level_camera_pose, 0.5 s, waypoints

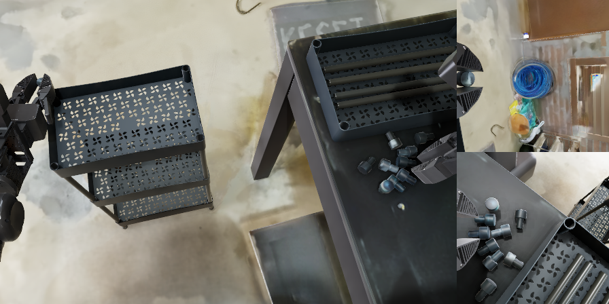R 315 656 223, -34 94 -4, 58 24 78, 26. L -383 772 442, 0 37 93, 100 0 0, 19. Camera 1467, 0 94 35, 100 0 0
R579664306466594496558524578026 L404693360500537593600500500019

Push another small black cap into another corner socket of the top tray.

R585666304470595495562524574026 L404694360500538592600500500000
